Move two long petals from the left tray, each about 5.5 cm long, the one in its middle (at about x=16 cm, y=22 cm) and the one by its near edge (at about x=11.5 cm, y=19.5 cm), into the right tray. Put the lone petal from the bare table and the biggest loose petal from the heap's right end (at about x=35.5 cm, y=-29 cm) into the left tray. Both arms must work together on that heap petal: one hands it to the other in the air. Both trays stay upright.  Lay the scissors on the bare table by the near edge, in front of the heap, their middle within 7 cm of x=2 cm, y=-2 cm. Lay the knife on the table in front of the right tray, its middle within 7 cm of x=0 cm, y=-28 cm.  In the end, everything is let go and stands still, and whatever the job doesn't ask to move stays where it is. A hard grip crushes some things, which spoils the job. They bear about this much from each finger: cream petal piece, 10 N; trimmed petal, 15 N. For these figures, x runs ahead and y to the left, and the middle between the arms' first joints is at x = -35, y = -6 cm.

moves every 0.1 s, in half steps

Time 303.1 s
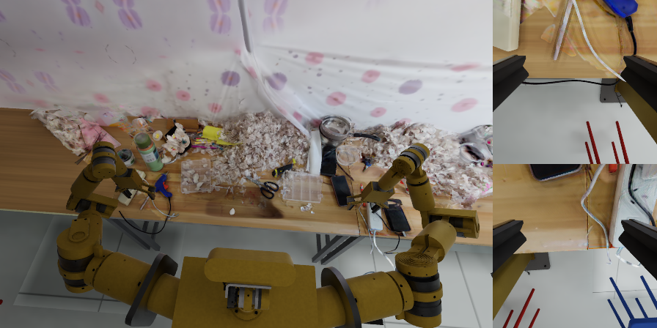C559 R628778356501600499599499488091e667725326 L390777369501600499600498493092e350730346

R493500509500504500460 L512502499500498500460
R479504518502508502460 L522502500500496500460
R457506537502516504472e483490519 L546504499500490500471e509480517
R442508554502524506491e472488528 L570506495500486502491e520474527
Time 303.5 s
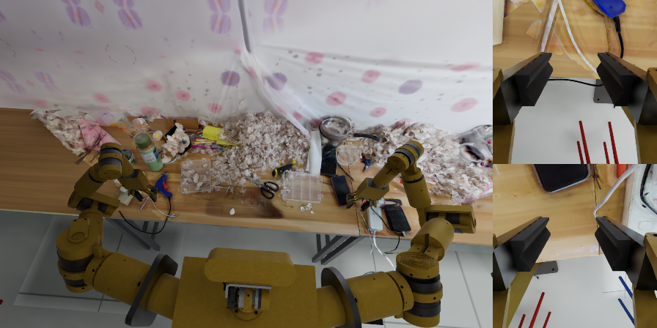C559 R624779360500600499598500480049e665725328 L395778368502600498600498499049e352729348

R433506571506528506500 L582508496502484504500
R419508578507532508500 L596510497502482502500
R411508578505532508500 L606510494500484500500
R411508578505532508500e431494539 L608510492500482500500e575486535
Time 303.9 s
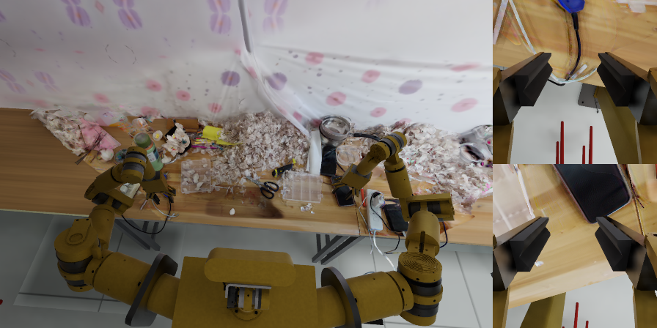C559 R611780376497600504590504456050e652726336 L414780367500600499599500514050e365729355

R409508579507532508500e432492535 L608510492502482500500e574482531
R415506578506532506500 L600508497502482502500
R413508576505532508500 L604510493500482502500
R411508578505534508500 L606510492502482500500
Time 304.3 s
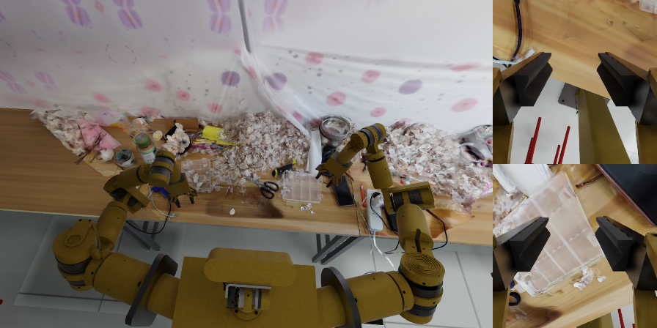C559 R592783396495599511571511431050e634724344 L439784365500600499595500533050e385727360

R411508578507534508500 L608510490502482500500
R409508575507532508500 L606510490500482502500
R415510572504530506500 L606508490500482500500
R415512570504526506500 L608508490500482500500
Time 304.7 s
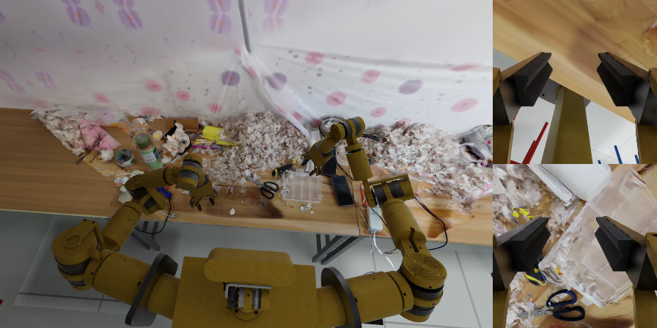C559 R578785412494599516552516416050e619721348 L459786364500600499589500545050e402726360

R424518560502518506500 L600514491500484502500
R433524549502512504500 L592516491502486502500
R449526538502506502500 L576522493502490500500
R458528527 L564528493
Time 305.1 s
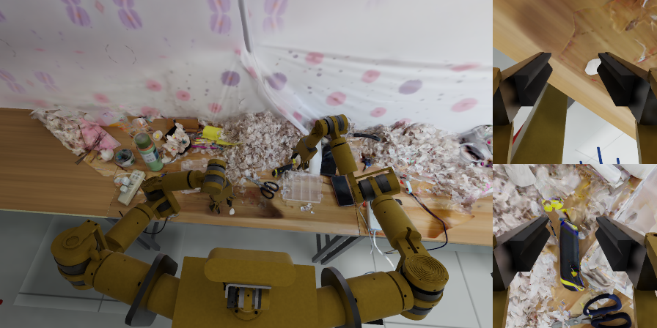C559 R567790423494598519543519412050e605715350 L478790363501600500583500555050e418724357

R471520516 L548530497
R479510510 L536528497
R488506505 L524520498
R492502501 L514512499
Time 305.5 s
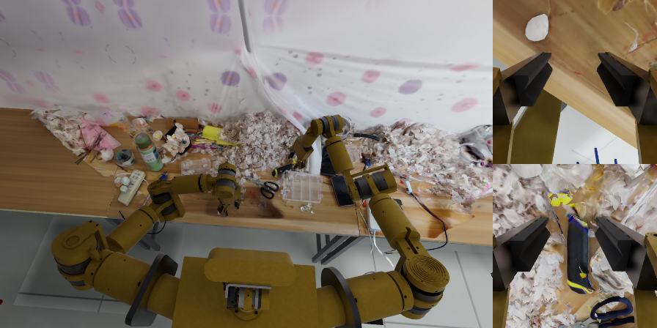C559 R563793426494598518543519412050e600712350 L487796362501600500583500556050e424724354

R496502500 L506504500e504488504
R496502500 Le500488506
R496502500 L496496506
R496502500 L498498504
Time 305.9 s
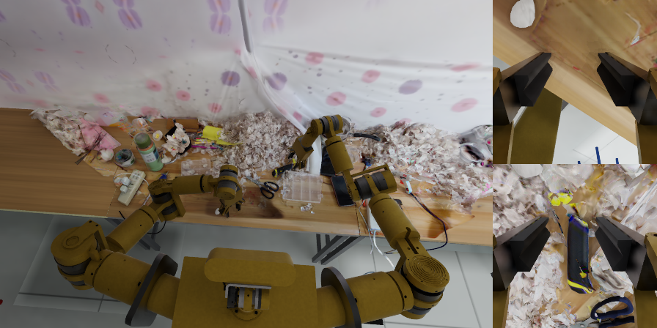C559 R563793426494598518543519412050e600712350 L488797361500600499584500555050e425723354

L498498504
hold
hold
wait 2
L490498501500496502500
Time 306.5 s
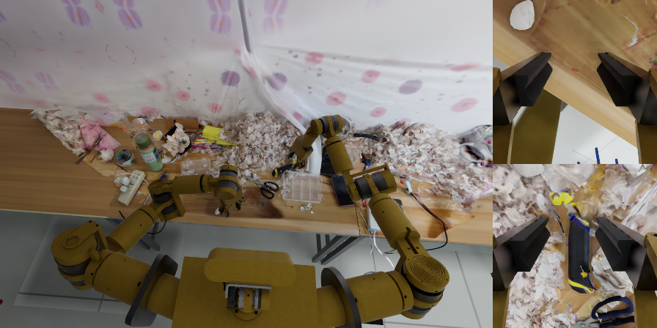C559 R563793426494598519543519412050e600712350 L488797361500600500583500555050e425723355

L478498502500492502500
L456498505500490500500
L436498509500488500500
L432500509500488500500
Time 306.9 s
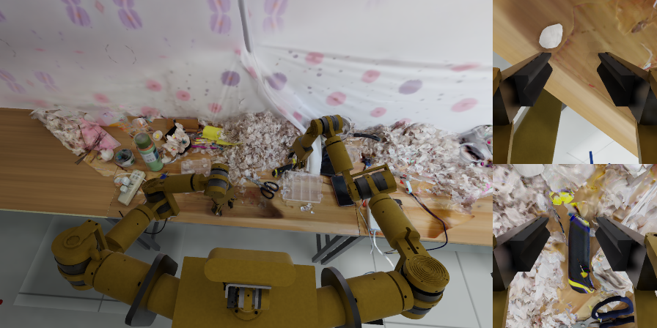C559 R563793426494598519543519412050e600712350 L480796362500600500579500561050e418725356

L438502508500490500500
L458504505
L476506502
L490504501
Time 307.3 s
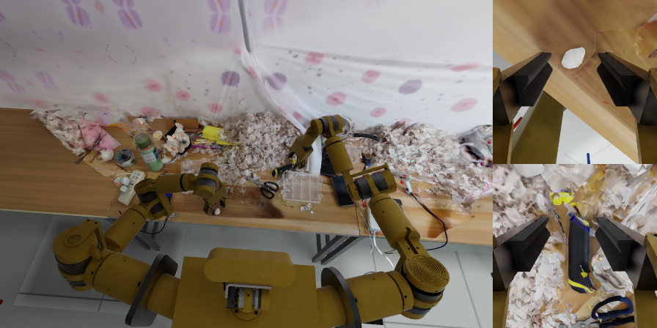C559 R563793426494598519543519412050e600712350 L470796363500600500576500565050e410728357

hold
hold
hold
R496500496498500500484 L500506500498502500486
